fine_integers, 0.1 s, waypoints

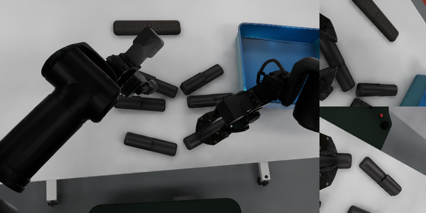R 357 -25 34, -22 46 -86, 90 43 0, 16. L 523 116 45, 39 -43 -82, -76 -65 -3, 49. Camera 161 220 872, 31 -16 -94, -6 -99 14
35697,-2508,3443,-14178,-22547,-3889,1605,52346,11619,4493,25292,-11844,8205,4895

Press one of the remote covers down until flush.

35308,-3172,2042,-14357,-22550,-3734,1596,52851,12212,4814,23346,-15329,7055,1642
